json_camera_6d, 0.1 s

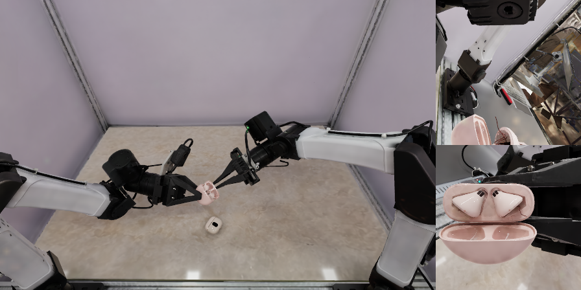R 3 99 567, -84 52 -13, -54 -81 22, 7. L -47 117 515, 95 13 -30, -29 -8 -95, 20. Camera 674, -2 -75 -67
{"right": {"position": [0.003, 0.099, 0.567], "rotation": [-0.009, -0.255, -0.967, -0.540, -0.813, 0.219], "gripper": 0.007}, "left": {"position": [-0.047, 0.117, 0.515], "rotation": [0.147, -0.988, 0.035, -0.288, -0.076, -0.955], "gripper": 0.020}}

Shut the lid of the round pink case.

{"right": {"position": [0.001, 0.103, 0.563], "rotation": [0.036, -0.277, -0.960, -0.557, -0.803, 0.211], "gripper": 0.007}, "left": {"position": [-0.047, 0.115, 0.512], "rotation": [0.138, -0.990, 0.021, -0.293, -0.061, -0.954], "gripper": 0.000}}
